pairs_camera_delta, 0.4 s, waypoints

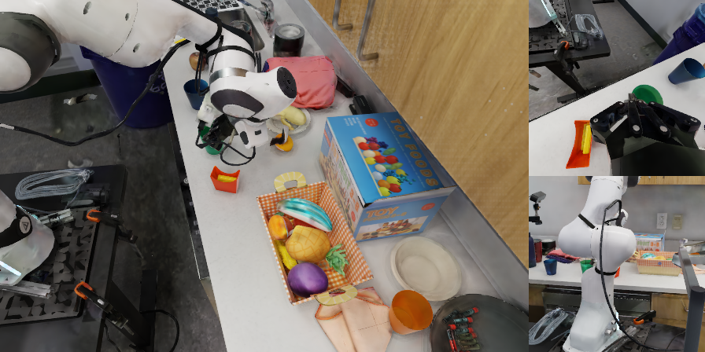R -159 -106 993, -60 26 75, 22 -86 47, 3. Camera 800, 0 -62 -78

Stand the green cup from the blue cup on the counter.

position x=+0 y=+2 z=+3 rotation rx=+0.2 ry=+0.2 rz=-0.2 grip=+28
